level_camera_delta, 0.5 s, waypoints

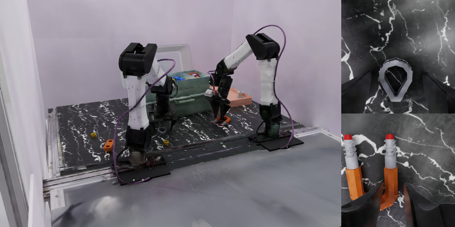R 240 559 1370, -31 87 -38, -79 -2 61, 29. L -39 564 1248, -5 87 49, 99 0 11, 71. Camera 583, 0 37 93, 100 0 0

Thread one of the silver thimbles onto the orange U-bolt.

R501505497498501499471 L501500500500501500429
